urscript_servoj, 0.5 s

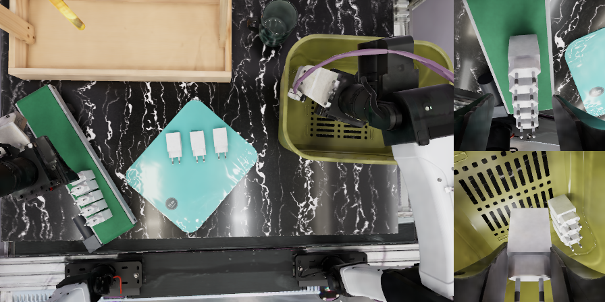R joints 9 112 109 -70 4 -65, 422 -283 188, 29 -2 -96, 91 -29 29, 36. L joints 9 91 78 -71 1 -13, 267 341 156, 12 1 -99, 38 -93 4, 56. Camera 313 0 741, 1 -4 -100, -2 -100 4
servoj([0.1575, 1.9609, 1.8937, -1.2230, 0.0720, -1.1322]) # right
rq_move(150) # right
servoj([0.1644, 1.5799, 1.3574, -1.2334, 0.0145, -0.2315]) # left
rq_move(90) # left

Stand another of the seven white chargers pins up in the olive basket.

servoj([0.0285, 2.1729, 2.0591, -1.2702, 0.0392, -1.4170]) # right
rq_move(183) # right
